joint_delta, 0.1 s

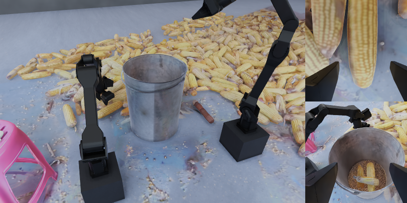R joints 39 81 131 -87 -12 0, 193 -127 580, 47 66 -59, 75 -65 -13, 61. L joints -8 141 112 -56 4 56, 480 250 97, 7 -8 -99, -90 -43 -3, 60. Camera -523 302 761, 78 -27 -57, -34 -94 -1

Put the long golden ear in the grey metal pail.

R500500500500500500501 L500506500496500502500
